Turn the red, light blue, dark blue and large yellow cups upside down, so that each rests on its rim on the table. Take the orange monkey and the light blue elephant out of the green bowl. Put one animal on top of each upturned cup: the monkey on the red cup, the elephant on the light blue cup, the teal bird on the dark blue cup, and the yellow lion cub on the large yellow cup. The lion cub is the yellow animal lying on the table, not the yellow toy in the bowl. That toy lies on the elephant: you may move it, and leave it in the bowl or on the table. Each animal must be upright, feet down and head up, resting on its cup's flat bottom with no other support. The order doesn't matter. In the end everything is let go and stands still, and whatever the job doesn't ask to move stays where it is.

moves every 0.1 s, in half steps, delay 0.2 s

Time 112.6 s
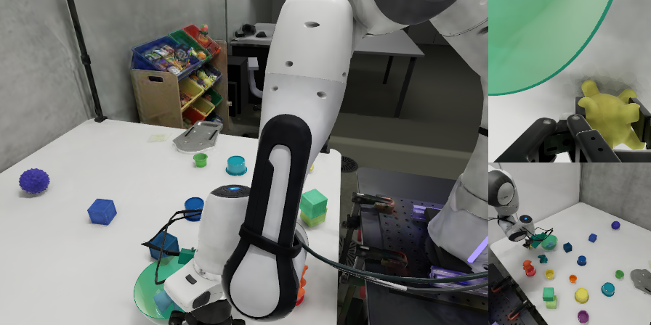C534 R478661316482593469598517496043e544511364

R495504494499504501525
R496502496499502501519
R497500500500502500510
hold
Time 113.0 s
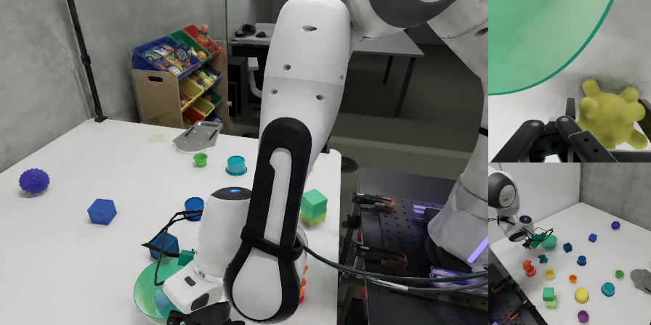C534 R477662315481593468598518494062e543512364

hold
hold
hold
hold
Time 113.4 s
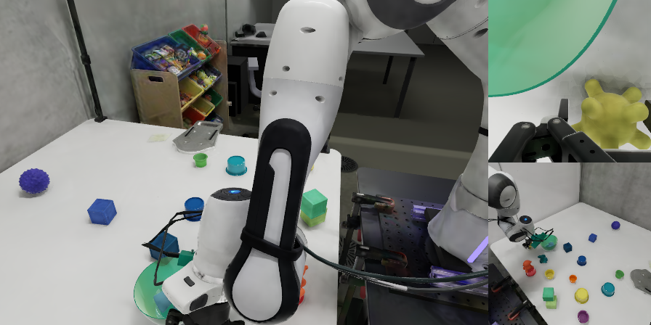C534 R477662315481593468598518493068e543512365

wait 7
R507474507
R511448515
R513402526503504497500
R517362536506508495500
R515332540509516489500
R512316543513524485500
R508312539516530482500
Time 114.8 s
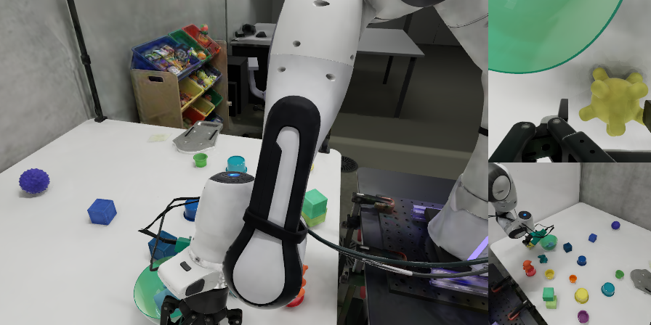C534 R475649318480593470598518491068e550501362

R506314533518534481500
R491362549521548478490
R476412574524560475490
R455468596522574480492e502504476
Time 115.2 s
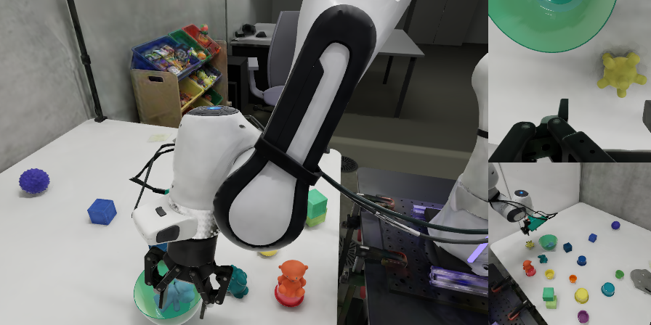C534 R472625323483596480597513478067e563486354

R435504606520580487500e468530478
R434560591517572495500
R439606573516562499500
R450644549514550501500
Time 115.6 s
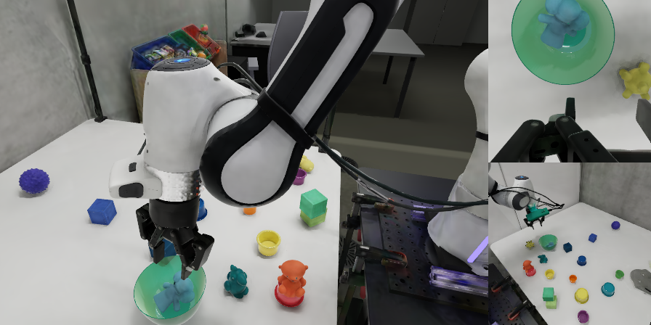C534 R466616336486599495584509446058e567483350

R452664533514540503500
R457644521511526503500
R460616513508514503500
R466570507504508504500
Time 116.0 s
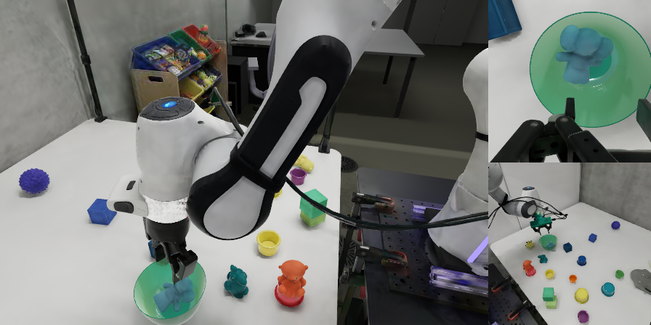C534 R461633345487599505567513427058e558493345

R472534505
R477512502
R484502501
R489504500
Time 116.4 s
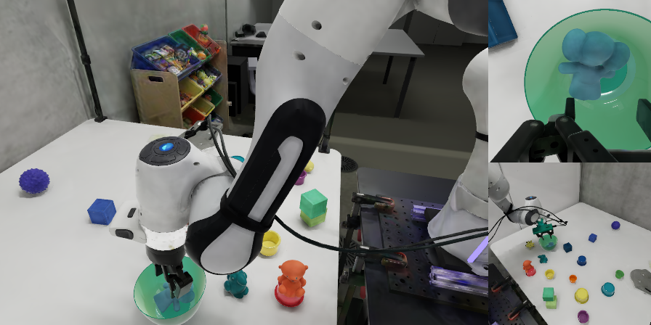C534 R459644346486599508564516425058e552502342

R494506500
R497510500
R500508500
R500506500
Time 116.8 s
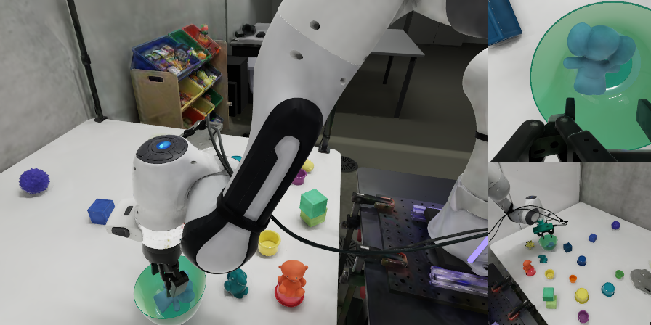C534 R457644346485599508563516424058e552502342

hold
hold
hold
hold
